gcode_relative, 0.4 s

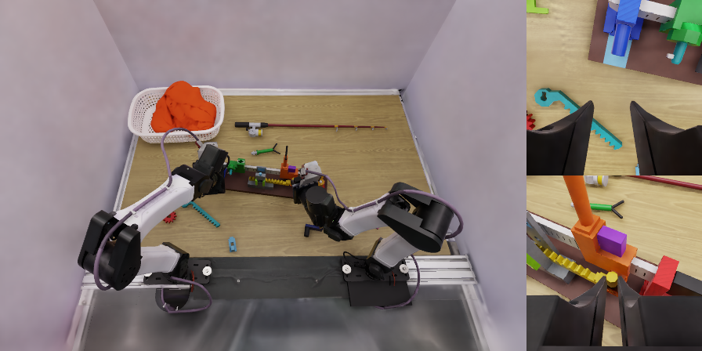R 279 -68 80, 92 32 -23, 32 -95 -2, 11. L 258 206 83, 56 4 -83, 7 -100 0, 41. Camera -183 49 938, 49 -1 -87, -1 -100 1

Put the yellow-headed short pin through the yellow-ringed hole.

T1 G91 G1 X-1.6 Y-10.9 Z-0.2 A-0.4 B0.1 C-0.3 S0.0
T2 G91 G1 X0.0 Y0.0 Z0.0 A0.0 B0.0 C0.0 S41.8
